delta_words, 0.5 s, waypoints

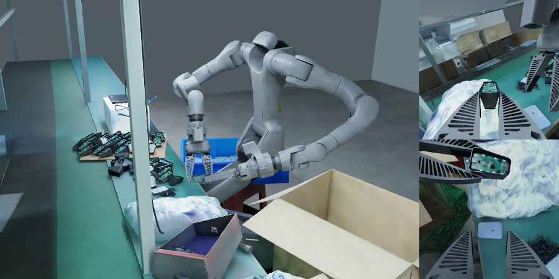R -40 749 1569, 6 87 -50, -99 1 -11, 73. L -2 682 1452, -97 24 -3, 6 33 94, 39. Camera 818, 0 34 94, 100 0 0

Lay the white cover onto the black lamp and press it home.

R down 14 near 13 tipleft 1 open 1 L near 1 tipaway 0 close 39
